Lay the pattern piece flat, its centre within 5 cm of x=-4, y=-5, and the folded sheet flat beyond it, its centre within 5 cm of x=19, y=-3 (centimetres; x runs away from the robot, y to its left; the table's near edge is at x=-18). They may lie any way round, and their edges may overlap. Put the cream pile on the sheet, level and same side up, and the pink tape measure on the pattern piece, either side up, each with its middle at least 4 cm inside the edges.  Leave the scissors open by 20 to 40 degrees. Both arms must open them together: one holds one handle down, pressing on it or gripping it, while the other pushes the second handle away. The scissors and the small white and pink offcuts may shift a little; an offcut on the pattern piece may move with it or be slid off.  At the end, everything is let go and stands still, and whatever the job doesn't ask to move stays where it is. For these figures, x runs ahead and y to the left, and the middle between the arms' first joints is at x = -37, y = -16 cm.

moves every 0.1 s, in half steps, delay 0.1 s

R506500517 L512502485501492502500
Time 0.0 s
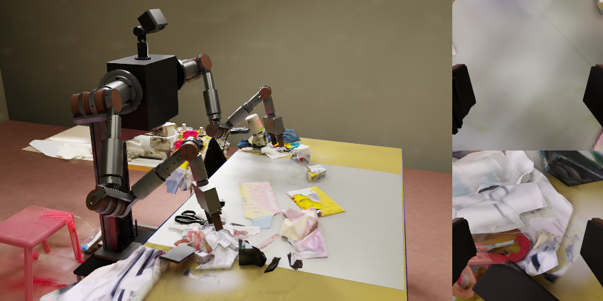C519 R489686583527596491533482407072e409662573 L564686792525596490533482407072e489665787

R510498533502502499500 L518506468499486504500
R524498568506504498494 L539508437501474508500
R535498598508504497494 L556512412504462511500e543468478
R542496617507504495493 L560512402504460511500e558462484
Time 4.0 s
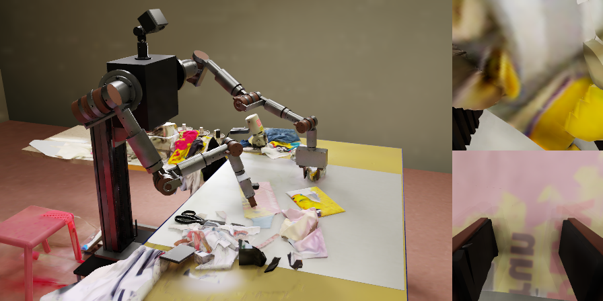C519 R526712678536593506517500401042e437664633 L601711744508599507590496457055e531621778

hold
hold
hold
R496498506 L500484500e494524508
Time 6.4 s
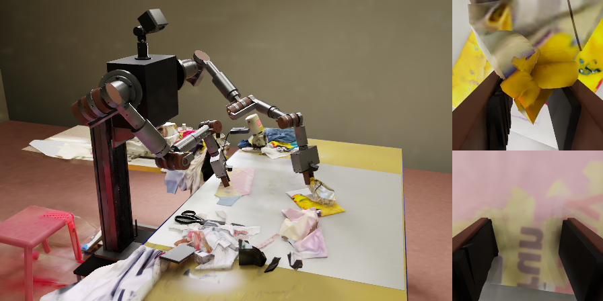C519 R498712728535593499496501400042e437655660 L589698698520596481431500427022e524625772

R508458497 L470552528505500507490
R507450468500498500500 L483536517
R514442438501496502500 L492524507e508504510
R524448400 L496512501e511494507
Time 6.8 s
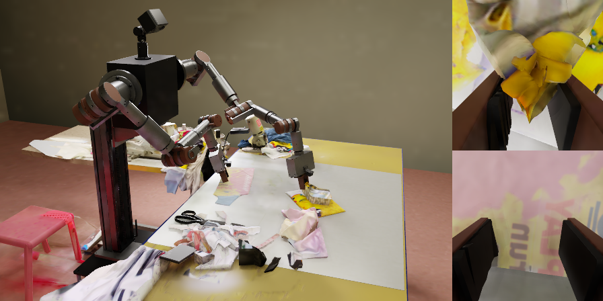C519 R497704724535594499496500400042e444652654 L585705700518596481431499428022e523632775

R528454382500498500500e536502394 L499504504
R529474367498494505500e531500380
R529490367498490507500
R531494366499492504500
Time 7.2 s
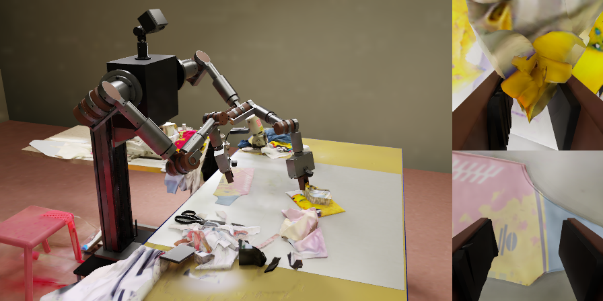C519 R503696700532595500501500400042e450652633 L585705701519596481430500428022e524632776

R529500362499494504500 Le509488501
R528502360499496504500 Le509488501
R525502363498496505500
R525502362498494505500
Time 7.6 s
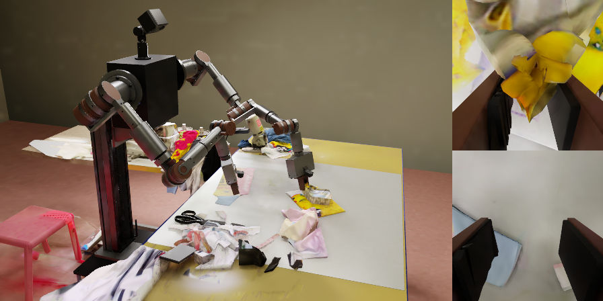C519 R508696670527596501506500400042e449652608 L585706701519596481431499428022e525631777

R527500361499494504500e474490409
R527500361498494507500e470488417
R525504362498494507500 Le506488500
R527500361499496504500 Le508488499
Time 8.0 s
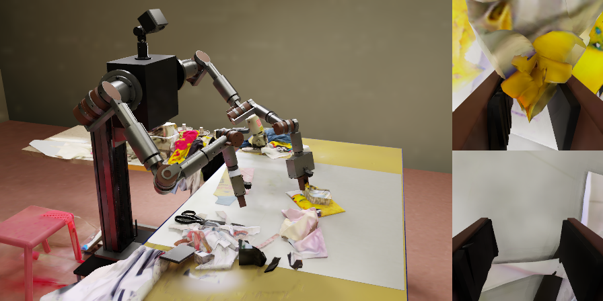C519 R514696642523597503513500401042e444649589 L585706701519596481431499428022e526631777

R525500363499496504500
R524506364498494505500
R523510369498494507500
R522520377499496504500
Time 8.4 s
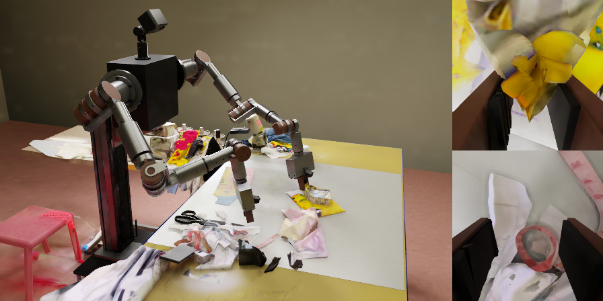C519 R519697613519598503518500402042e440643574 L585706701519596481431500428022e527630778

R521530386499498503500e486494478
R515524422e493500492 Le506490498
R508518452501500502500 Le506488498
R503510478
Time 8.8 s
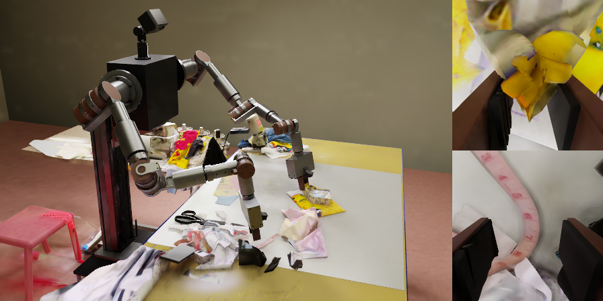C519 R523702593517598503520500402042e437640569 L585706701519596481431499428022e527630778

R500502494
hold
hold
R501516504 L500502500501500502540
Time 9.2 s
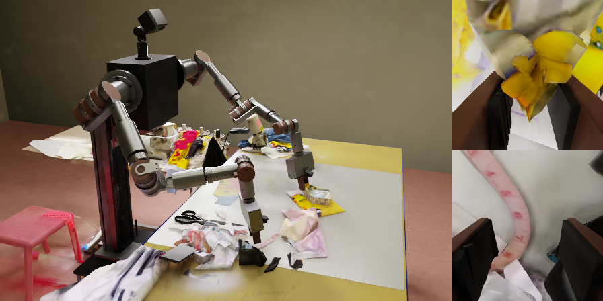C519 R523703591516599503520500402042e437640569 L585706701519596481431500428022e527629778

R502530506500502500500 L500500500501500502540
R503536508 L499498498500500500537
R500540506 L500500500500500500513
R499532504 L497512503
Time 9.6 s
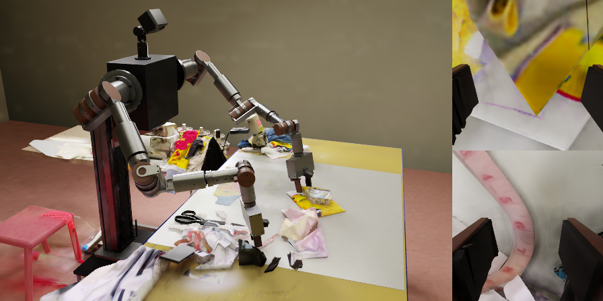C519 R525708592517598504519500402042e437642571 L585707702518597482431499427070e527629778

R499520503 L494522506
R499516503 L494522506
R500516500 L495520504
R500510500501500502495 L498516501
